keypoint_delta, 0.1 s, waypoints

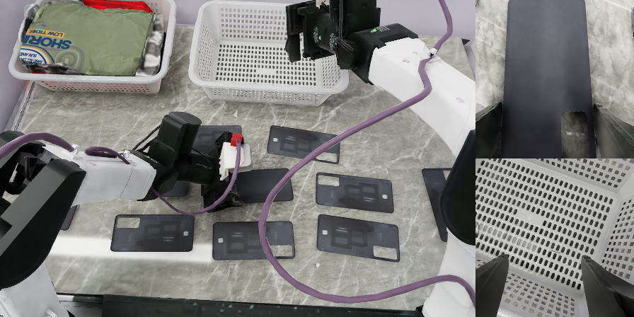R 139 529 542, -28 53 80, 95 2 31, 66. L 7 683 290, 87 49 5, 6 0 -100, 80. Camera 702, 0 89 46, 100 0 0

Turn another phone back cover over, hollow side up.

R500484486451474477481510503 L500499500498501516500502482
